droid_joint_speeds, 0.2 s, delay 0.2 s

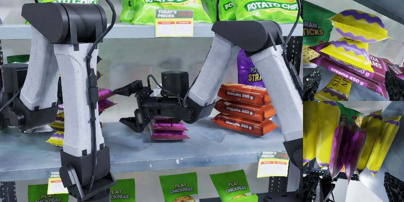R joints 40 118 53 60 -16 76, 384 151 145, 56 82 -8, 15 -20 -97, 94. L joints 39 92 28 66 59 -19, 363 336 204, 94 -34 3, -33 -90 29, 93. Camera -570 212 396, 96 -16 -24, -16 -99 0

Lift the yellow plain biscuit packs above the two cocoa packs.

[0.01, 0.06, 0.02, 0.05, 0.06, 0.21, 0.00, 0.05, 0.14, 0.18, -0.04, 0.24, 0.21, 0.00]
